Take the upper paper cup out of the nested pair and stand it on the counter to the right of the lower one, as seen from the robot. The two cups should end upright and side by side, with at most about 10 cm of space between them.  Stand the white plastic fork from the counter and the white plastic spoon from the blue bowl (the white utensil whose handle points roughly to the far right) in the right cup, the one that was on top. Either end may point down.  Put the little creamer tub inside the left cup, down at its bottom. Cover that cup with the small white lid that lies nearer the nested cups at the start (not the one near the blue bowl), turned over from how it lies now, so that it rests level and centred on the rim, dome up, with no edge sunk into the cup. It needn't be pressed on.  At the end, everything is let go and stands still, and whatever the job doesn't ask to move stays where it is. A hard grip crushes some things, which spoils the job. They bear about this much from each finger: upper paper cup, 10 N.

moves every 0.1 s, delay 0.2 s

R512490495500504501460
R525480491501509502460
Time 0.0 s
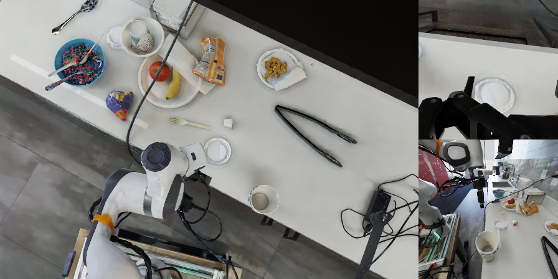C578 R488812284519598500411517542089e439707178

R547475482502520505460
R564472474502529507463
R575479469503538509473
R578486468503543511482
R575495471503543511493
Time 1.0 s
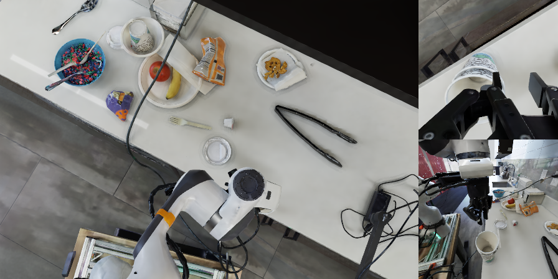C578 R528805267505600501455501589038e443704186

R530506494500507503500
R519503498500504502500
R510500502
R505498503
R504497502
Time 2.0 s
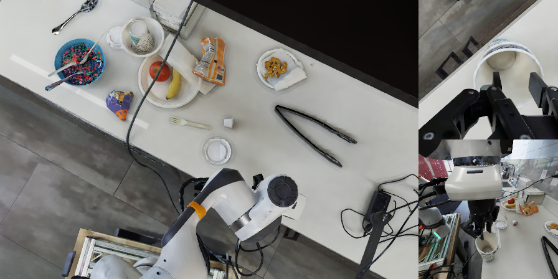C578 R541808264501600500466500594038e451703194

hold
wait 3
R503498500
R508495501
R508500501
R506505501
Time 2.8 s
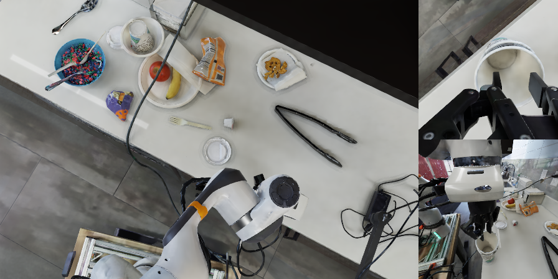C578 R542808264501600500466500594038e451703195

R502512500
R501516500
R502518500
R502519501
R502518501
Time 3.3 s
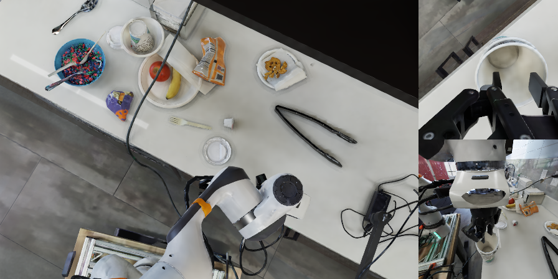C578 R543810264499600499466501594038e453703197

R501516500
R500513500
R499510500
R499507500502500498509
R499506500502500498509
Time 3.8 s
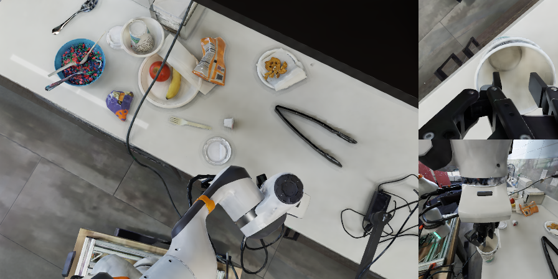C578 R543814264499600498466501594038e455703199

R499505500502500498506
R499505500
R499504500
R498503499
R498502499
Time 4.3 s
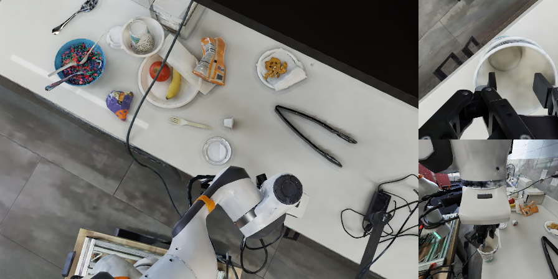C578 R544815264500600499466501594047e455703200

R498499499
R498498500
R498497500
R498497500
R499498500
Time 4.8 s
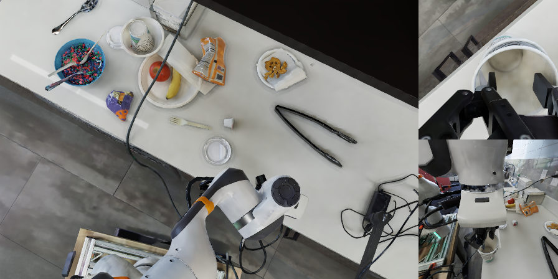C578 R544817264500600500466500594047e455703199

hold
hold
hold
R500503500
R501505500
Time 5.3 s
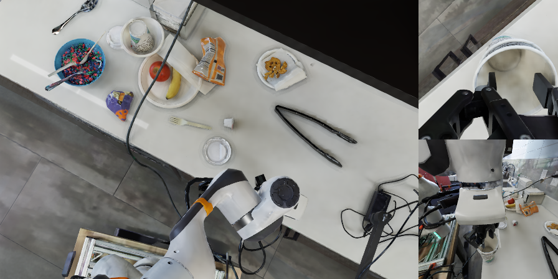C578 R543816264501600501466500594047e454703198

R502507500
R503508501
R504509502
R505510502
R505510502
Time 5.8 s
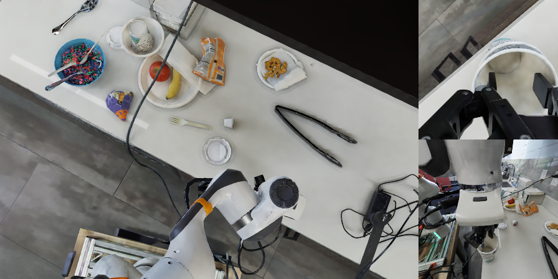C578 R543817264500600501466500594047e455703198

R505511502
R505511502
R505512503
R505513502
R505514502
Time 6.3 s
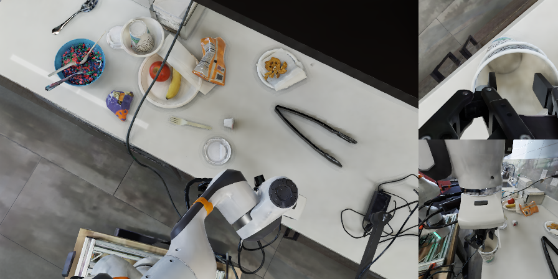C578 R543818264501600501466500594047e455703199

R505515502
R504517502
R504516502
R500500500500500500500
R500500500
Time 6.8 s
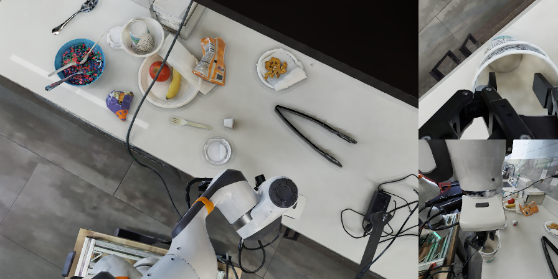C578 R544819265502600501465500594047e456703200

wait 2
R499491499
R498482499499500501500
R498471498
R498463498
R499450498
R500440499
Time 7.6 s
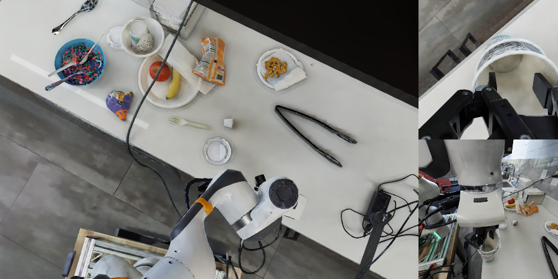C578 R543817265502600502465499594047e455703198

R500441499
R501446500
R501464499497501501500
R501480500497501501500
R501492500496501501500
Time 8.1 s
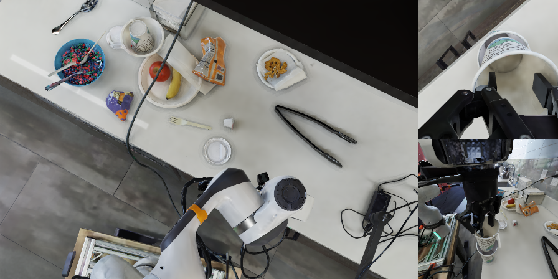C578 R543797264501600503465498594047e449703192

R501497500496501501500
R501497500496501501500
R502497500497501501500
R503497501497501501500
R504499501
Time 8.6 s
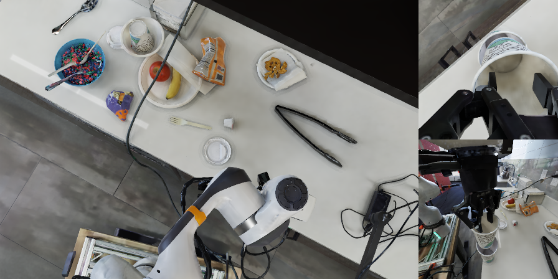C578 R543794264501600502465498594047e449703191

R503500501
R503501500
hold
hold
hold
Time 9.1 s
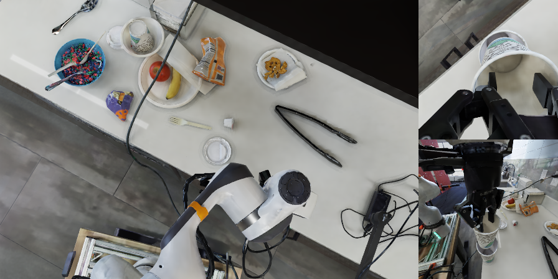C578 R543794265500600500465500594047e450703193

hold
hold
hold
hold
R498499500
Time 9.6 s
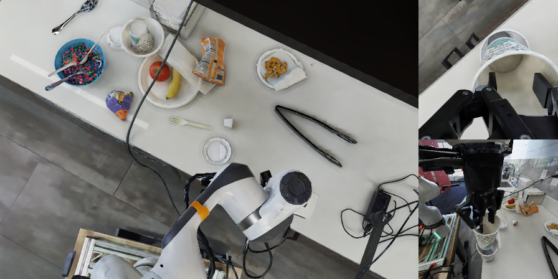C578 R544794264500600500466500594047e450703194

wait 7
R499502500
R499502500
R512501495500507500500
R526501491500513500500
R548500485500524500500
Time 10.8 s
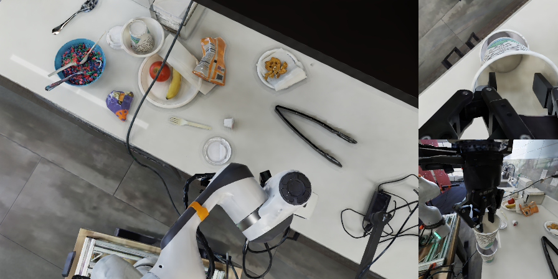C578 R544793264500600500466500594047e450703194

R567499482500531500500
R573508484500533500500
R572519489500532500500
R557536497500526500500
R544549502500521500500
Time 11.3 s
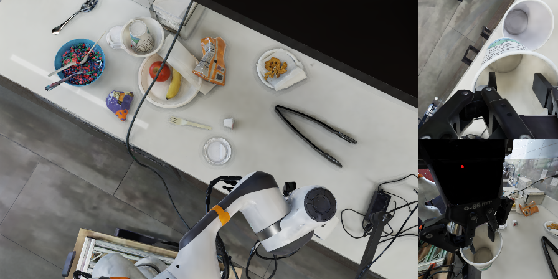C578 R558793255501600500495500600047e455703198

R530558506501513500500
R521561507501508499500
R514560506501504499500
R509558505501503499500
R507544504502502499500
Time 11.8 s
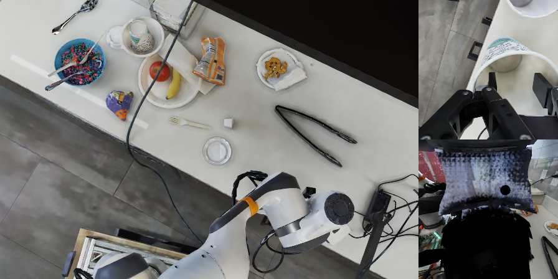C578 R570810254500600499515501599047e466705208

R507532504502502499500
R507520503
R507514503
R507510503
R506508502
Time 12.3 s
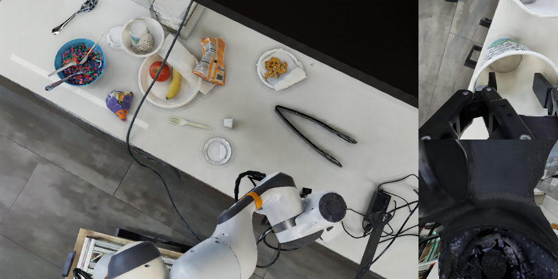C578 R570823254499600498517502599047e471706212

R506507502
R506506502
R506506502502500498487
R507505503502500498487
R505505502501500499490
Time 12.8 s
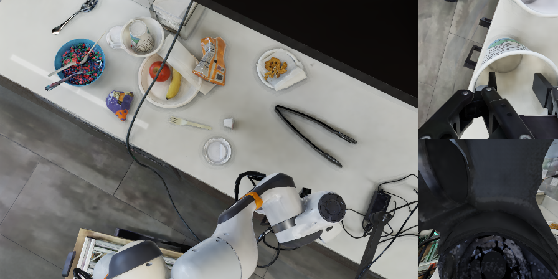C578 R570824254499600498517502599045e472707213

R503504501
R502502501
R501500502
R501499502
R500498502
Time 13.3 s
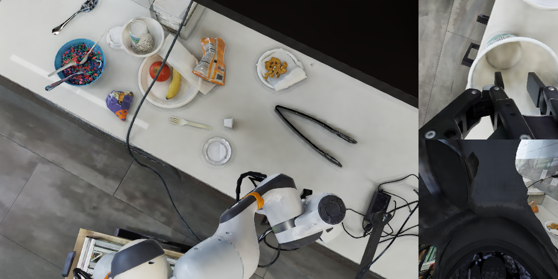C578 R571826254500600500518500598034e473707213

R500499502
hold
hold
hold
hold
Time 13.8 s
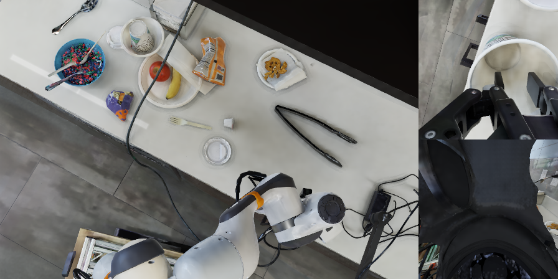C578 R571826255500600500517500599034e473707214

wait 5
R497485499
R495470498
R487455502
R479444504
R463444519499502501500
